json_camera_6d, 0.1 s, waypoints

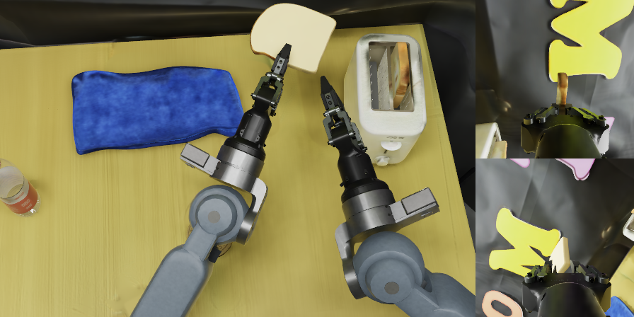R 140 -111 950, -23 -89 39, 40 27 87, 36. L 82 -181 993, 39 -92 10, -5 -13 -99, 11. Camera 1195, 0 -37 -93
{"right": {"position": [0.140, -0.111, 0.950], "rotation": [0.885, -0.360, -0.296, 0.403, 0.271, 0.874], "gripper": 0.036}, "left": {"position": [0.082, -0.181, 0.993], "rotation": [-0.921, -0.378, 0.097, -0.050, -0.131, -0.990], "gripper": 0.011}}

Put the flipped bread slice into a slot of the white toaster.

{"right": {"position": [0.140, -0.112, 0.951], "rotation": [0.885, -0.361, -0.295, 0.403, 0.271, 0.874], "gripper": 0.036}, "left": {"position": [0.082, -0.180, 0.995], "rotation": [-0.868, -0.324, 0.376, -0.311, -0.234, -0.921], "gripper": 0.009}}
